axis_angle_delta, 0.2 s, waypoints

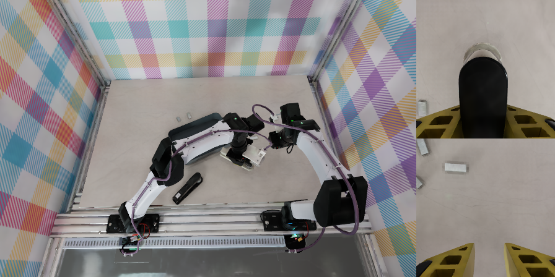R 295 -277 124, 36 3 -93, 22 -97 5, 23. L 231 -132 95, -8 -23 -97, -85 52 -5, 26. Camera -164 2 951, 50 0 -87, -1 -100 -1

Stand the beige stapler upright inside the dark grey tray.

right position: 0.0 0.0 0.0; gripper: 2.3
left position: 3.3 1.2 6.4; rotation: -0.57 -0.21 0.80 12.8; gripper: 1.4
